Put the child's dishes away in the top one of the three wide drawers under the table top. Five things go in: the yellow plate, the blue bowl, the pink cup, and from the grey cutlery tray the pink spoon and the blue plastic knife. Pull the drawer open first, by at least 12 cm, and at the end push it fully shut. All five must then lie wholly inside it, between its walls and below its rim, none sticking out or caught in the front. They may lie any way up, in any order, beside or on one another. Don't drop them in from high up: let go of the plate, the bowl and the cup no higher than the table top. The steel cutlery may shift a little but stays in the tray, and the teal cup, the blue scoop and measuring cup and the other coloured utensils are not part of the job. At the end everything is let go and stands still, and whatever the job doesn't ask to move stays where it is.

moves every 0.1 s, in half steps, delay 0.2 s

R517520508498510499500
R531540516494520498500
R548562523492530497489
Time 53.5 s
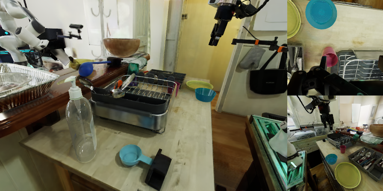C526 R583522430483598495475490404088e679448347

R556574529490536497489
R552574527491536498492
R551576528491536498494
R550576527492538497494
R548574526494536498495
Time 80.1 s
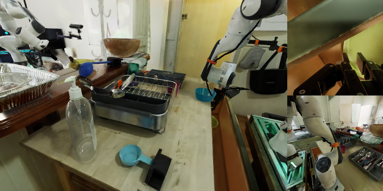C526 R631634471495600503424498435022e620475408

R504340475489500504500
R498340469490500507508
R492342464491502508508
R480348457494502511506
R469350454496504512500
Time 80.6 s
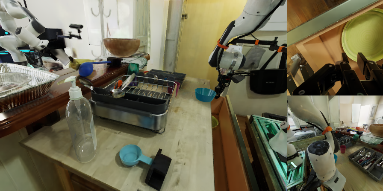C526 R632609471495600500427496432027e627459393

R447362441498504516500
R431372429499504522500
R425406424499504524500
R431434429500506523500
R443458440500506520500
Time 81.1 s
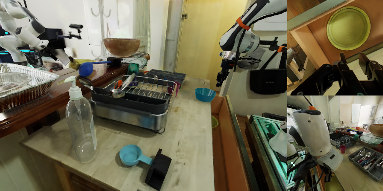C526 R623583463485599500428489431030e648446373

R455472454499504514500
R470482473501504508500
R475486484502506507500
R479488492504506505500
R481490496505506504500
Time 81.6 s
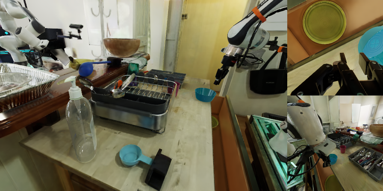C526 R614578452475597499430481431030e661445364

R481490498503506502500
R483490500502508504500
R484490501502508504500
R484490501502508504500
R485490504502508504500
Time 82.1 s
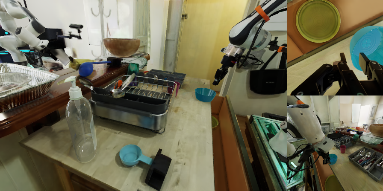C526 R610578449472596499431479431030e663445362

R490490507503508502500
R493492510502508501500
R496492512502508501500
R498494513503508500500
R498494516503508500500
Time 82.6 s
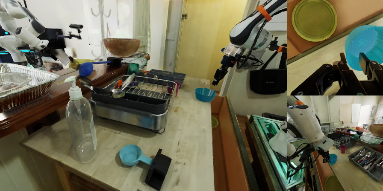C526 R609577448471596500431479431030e665445361

R499494514503508500500
R500494513
R500496510
R500498507
R501498506
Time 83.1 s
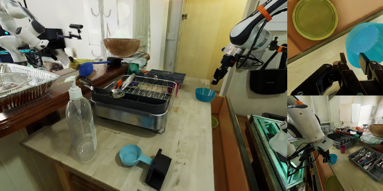C526 R608576449470595502429479433030e665445361

R502498504
R504498505
R502498504
R502500504
hold
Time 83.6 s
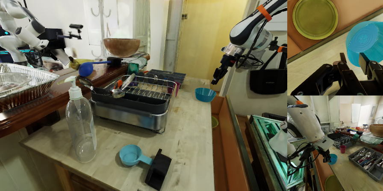C526 R608576449470595502429480433030e665445361

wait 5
R496522499
R491542498
R484564498498498499500
R482580501
R485580506501498496494
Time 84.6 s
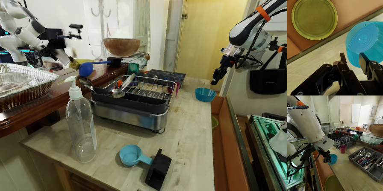C526 R607578449470595501429478433030e663445363

R492572511504498495494
R498548516505498494472
R504528518505498494476
R505514516505498496479
R506506512504498501489
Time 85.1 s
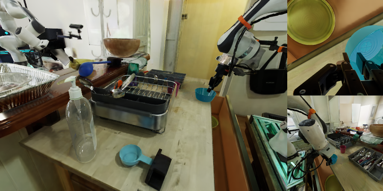C526 R604590448471596499429478433011e650445370

R506504509
R508506506
R506506505
R506506502
R506506502
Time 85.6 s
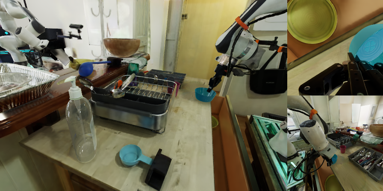C526 R604590449469595500429478433003e647446371

R506506502
R506506502
R506506502
R506506502
R506506502
R506506502
R512484501
R520464500
R527444498
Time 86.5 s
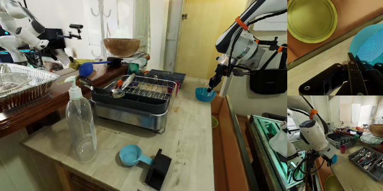C526 R604590449469595500430478432003e649445370

R524426491
R509436482498504506497
R496448472496504509497
R490466470496504509497
R490478470495502506497
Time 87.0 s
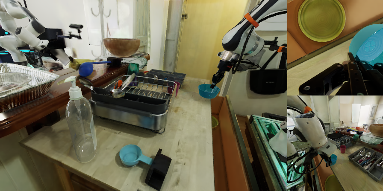C526 R609584453474597503429483431003e656445368

R490484473494502505497
R491484476495502504497
R493484480496502505497
R495486486
R499492492
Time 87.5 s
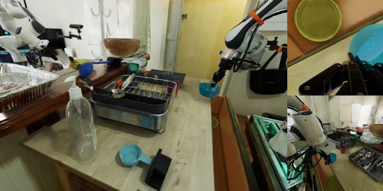C526 R608581450472596502429481432003e660445365

R501496496
hold
hold
R500504503
R500504503
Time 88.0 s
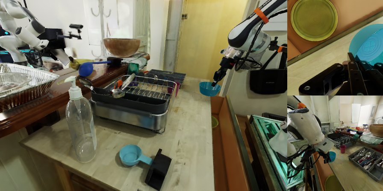C526 R608580448470595501429479432003e663445363

R500504503
R500504503
R500504503
R500504503
R500504503
R500504503
R499502504
R499500504
R498500506
R498498506
R498498506
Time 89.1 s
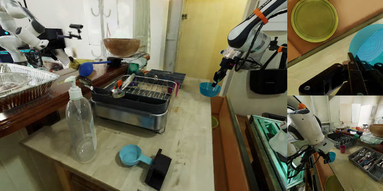C526 R608580448471596501429479432003e663445364

R499498504
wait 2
R529506504495498494497
R560512507491496488497
R562512507491496488497
R578514509489494484497
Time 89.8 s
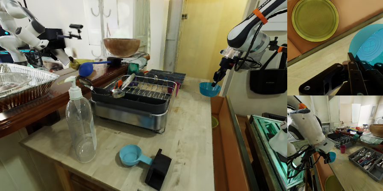C526 R609581449472596500430480432003e662445364

R588514509488492483497
R598516509484490481497
R584514508486492485497
R587514507488490483497
R591516508486488482497
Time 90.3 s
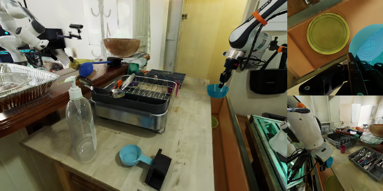C526 R622583451481598494429482432003e659445366

R601518508484488481497
R587514507486490485497
R583526512481490478497
R582538517479490472497
R572540517479490472497
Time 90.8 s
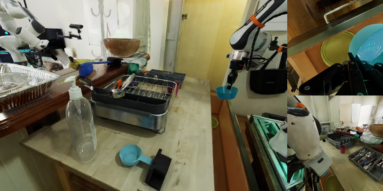C526 R638586452493599485430484430003e652446372

R539556524480490467497
R506568529478494466497
R481570528480494467497
R463576530483496472497
R453578530486500475497
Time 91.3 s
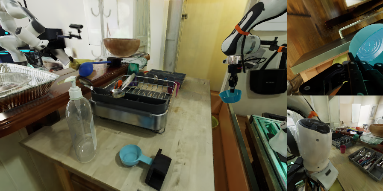C526 R644594456512596474431490429003e635452383

R448576529487502480497
R451572526496506499497
R452568524503508520497
R464558521510510537497
R477548520516508549497
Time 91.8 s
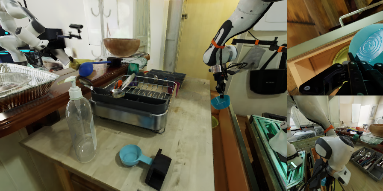C526 R632608460520593470430493429003e619463394

R488554519520506550497
R493564512523504547497
R498578506524502535497
R502588504523500522497
R506568499516500512497
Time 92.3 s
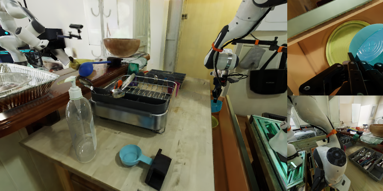C526 R628620466492598481430481431003e622467401

R508564499514498505497
R509556502513498502497
R510552507515500504497
R511544508512500504497
R513538510510500503497
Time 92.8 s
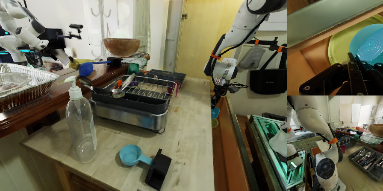C526 R627631466487598488431483430003e624472407

R513532510509500502497
R511528508509500502497
R510526507509498502497
R511524506509498502497
R511524506507500500497
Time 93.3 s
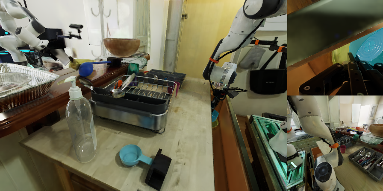C526 R627638467486599493431485429003e624477412

R514524505507500500497
R512518504
R512512504504500501519
R513506502504500501519
R510502503504500501517
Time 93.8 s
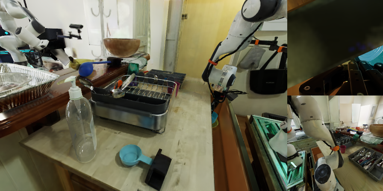C526 R627641467486599495431486429005e625479414

R512502501504498501508
R510502500
R511502498
R508500496
R506500495
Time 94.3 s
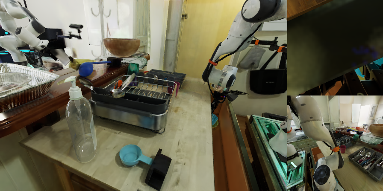C526 R628642468485599496431487429022e626479414

R502500494
R499498494
R499498494
R501498496
R501498496
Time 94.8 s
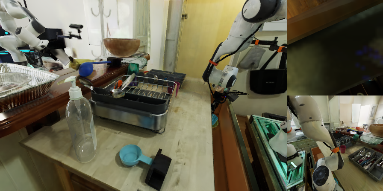C526 R629642468485599497432487428022e626480415

hold
hold
R498496499
R499496502
R499496502
R499496502
R499496502
R499496502
R499496502
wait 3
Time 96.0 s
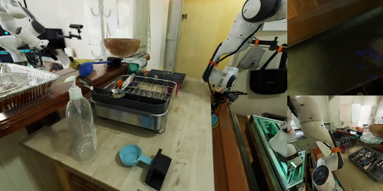C526 R629642468485599497432487428022e626479415

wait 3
R504470495
R506438495498500496500
R506392492496498495500
R501358486495498496500
R497336480494498498500
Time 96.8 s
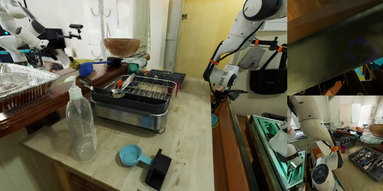C526 R631637469488599497432490428022e626475410

R498328473494498498500
R491328468493498500508
R482332467493498500508
R457340468494496501506
R438346469496494502500
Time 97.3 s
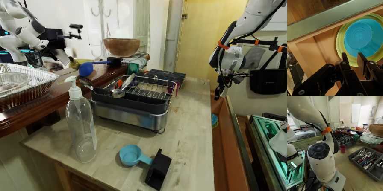C526 R631610469492600496434492426027e629459394

R419354472495492504500
R412358474496490502500
R403372480496488502500
R394384485497488500500
R396412492497488500500
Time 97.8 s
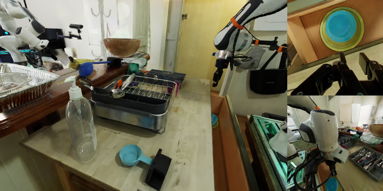C526 R617584464492599493438490422030e642448376

R402438497497488498500
R409458502498488496500
R437472508499492494500
R436480509499492494500
R430488510498492493500
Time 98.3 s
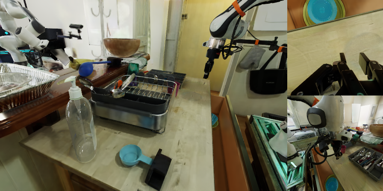C526 R596570459489599492447487416030e645446370

R416492509498490493500
R426496512498494493500
R420498513496494495500
R416498512496492495500
R406496512495490496500
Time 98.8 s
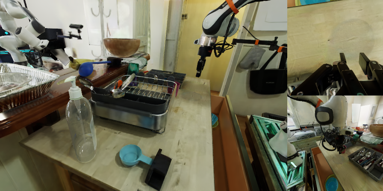C526 R583568457490599491452488413030e641446371

R420498513496492495500
R418500513496492495500
R419500512496492495500
R419500512495492496500
R422500511495494496500
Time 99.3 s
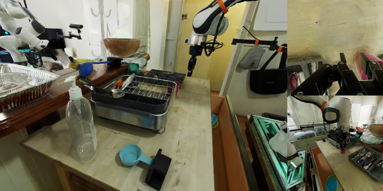C526 R569567456491599490458487410030e634448373

R442504514496496495500
R449504515496496495500
R458504513
R459504512497498498500
R462504511
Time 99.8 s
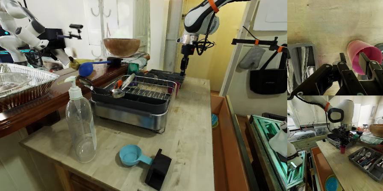C526 R559567455492599489462487409030e629450374

R464504511497498498500
R467504510
R468504509495498496500
R468506509495498496500
R473506510
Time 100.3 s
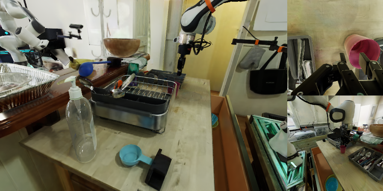C526 R555566455491599489463487408030e626451375

R477506510
R483506510
R487506510
R487506510
R487506510
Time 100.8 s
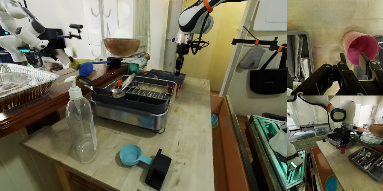C526 R553566455492599489464486408030e625452375

R489506512
R493506510
R497504508
hold
hold
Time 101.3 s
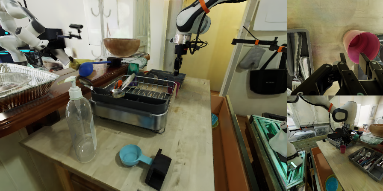C526 R551567456493599487464486408030e623453376

R502496497
R501496496
R501496496
R501496496
R502496497
R502496497
R502496497
R502496497
R502498497
R504498495
R504500495
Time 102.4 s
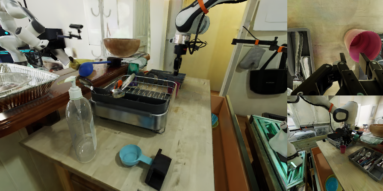C526 R551567457493599487463486408030e622453377

R504502495
R504502495
R502504497
hold
hold
hold
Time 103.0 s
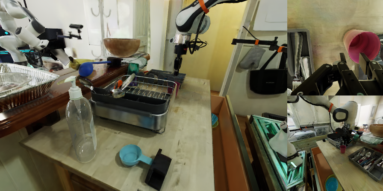C526 R551567456493599487463485408030e622453377

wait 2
R497520498
R495542494
R492564491
R488582493
R487582500504498501493
R488578506504498501493
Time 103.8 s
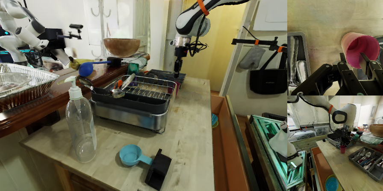C526 R551571453493599486463484408030e622453377

R490554510504498501472
R492534514504498501477
R492518517504498501480
R492512514503498502489
R491512508
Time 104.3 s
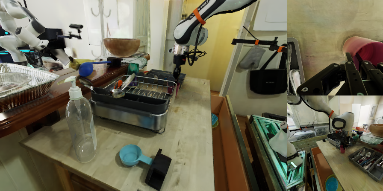C526 R551580453493599487462486408004e618455378

R491512508
R492512507
R494512508
R495512506
R495512506
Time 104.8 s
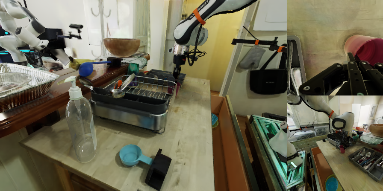C526 R550580453492599487464486408004e618455378

R495510506
R496510505
R496510505
R496510505
R496510505
R505486506
R514464508
R521440508
R528418509
R529424504
R528438499
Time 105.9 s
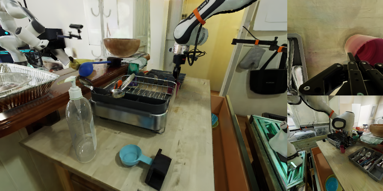C526 R550578454491599489464486408004e619455378

R524458495
R522472494498500493496
R522480494498500493496
R521480496498500493496
R515478496
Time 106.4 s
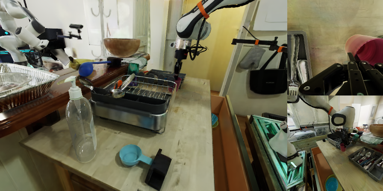C526 R552573455491599488465486407004e622453377

R510482497
R504488498
R500496500
R498502499
R497504500
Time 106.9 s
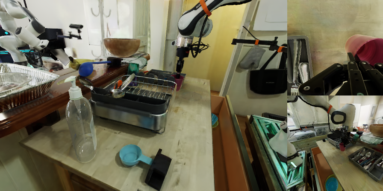C526 R554570454493599488464486408004e624452376

R499504502
R499504502
R500504503
R500504503
R500504503
R499504502
R499504502
R499504502
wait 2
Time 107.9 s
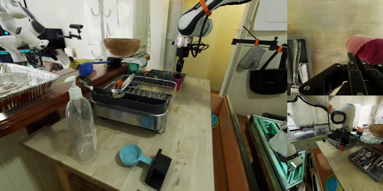C526 R554570454493599487464486408004e624452376

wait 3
R527500498497500500496
R556502492494500501496
R557502490
R577502480492498501496
R589498471489498502496
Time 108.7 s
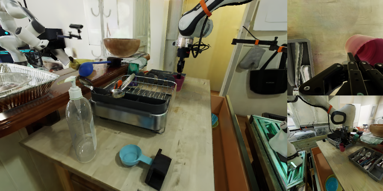C526 R558572455494599487463486408004e625452376

R602494464489496502496
R585490466490496503496
R586490462489496504496
R588490459489496504496
R598492459489496504496
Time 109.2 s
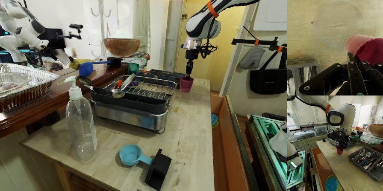C526 R572573454496598482462481409004e630450376

R582492464492498504496
R583492462491498506496
R587492460489498504496
R596492459489496504496
R579492464491496506496
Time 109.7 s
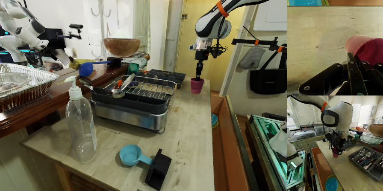C526 R587574451496597476461477411004e636448374

R579492464491498506496
R583492462491498506496
R592492461489498504496
R574492465492498507496
R575496463492498507496
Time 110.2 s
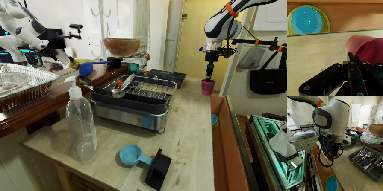C526 R601574448497596471461473412004e642447373

R576502462492496507496
R586508459492496507496
R566506465494498508496
R549526461497498510496
R533548460502498511496
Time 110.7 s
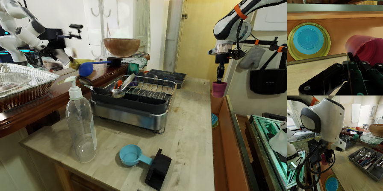C526 R616576445497594466461468414004e646446372

R526566459503496512496
R509582464508498513496
R496592469511500516496
R489598474512500514496
R486602475513500512496
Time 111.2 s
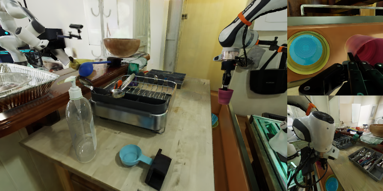C526 R622587439494594466463466413004e646446374

R482604477514498508496
R484592481512498507496
R486592482514498505496
R488594483516498505496
R491584486515500504496
